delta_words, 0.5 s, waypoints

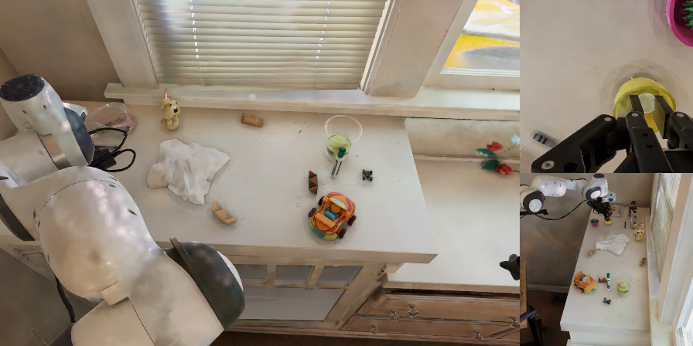R -446 727 494, -16 98 14, -78 -3 -63, 17. Camera 775, 0 82 57, 100 0 0

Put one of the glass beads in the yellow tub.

R left 8 up 4 away 10 tipaway 1 cw 2 tipright 2 close 17
